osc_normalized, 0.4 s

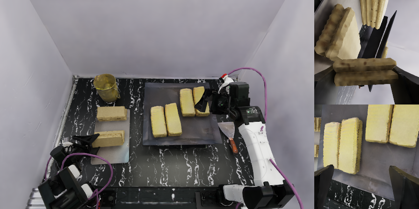R 354 -209 288, 68 37 -64, 14 -92 -38, 88. L 266 320 78, 88 -34 -33, 35 1 94, 71. Camera -82 31 985, 53 -2 -85, 0 -100 3

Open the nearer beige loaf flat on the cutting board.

[0.000, 0.000, 0.000, 0.000, 0.000, 0.000, -1.00, -0.002, 0.005, -0.006, 0.007, 0.000, 0.008, -1.00]
